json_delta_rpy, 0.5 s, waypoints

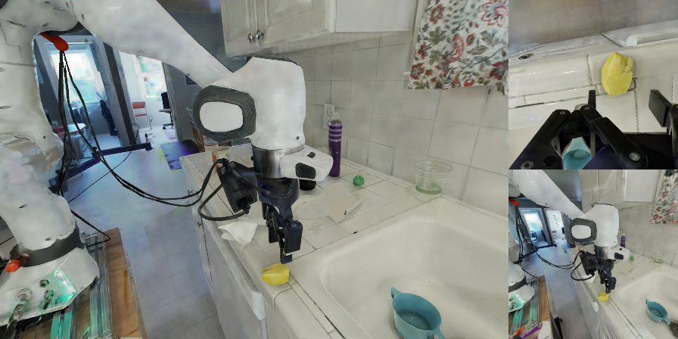R 408 -376 284, -1 0 -100, 27 96 -1, 60. Camera 172 -698 614, 47 80 -37, 84 -53 -7

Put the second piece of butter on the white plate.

{"arm": {"position": {"x": -7.6, "y": 10.8, "z": -38.1}, "rotation": {"roll": 0.1, "pitch": -0.1, "yaw": -4.0}}}
